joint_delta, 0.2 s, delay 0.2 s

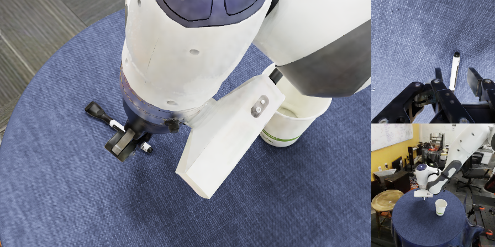R joints 8 41 -15 -107 -13 149 86, 638 -105 45, 3 -27 -96, 98 18 -2, 40. Camera 764 115 540, -31 -34 -89, -74 67 0

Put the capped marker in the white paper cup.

R498526501508502531503501
